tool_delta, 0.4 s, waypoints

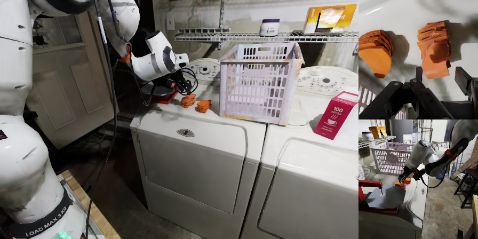R 21 365 878, 38 85 36, -69 0 72, 50. Camera 449, -2 52 85, 100 4 0

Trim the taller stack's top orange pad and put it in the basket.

R514500524500500500501
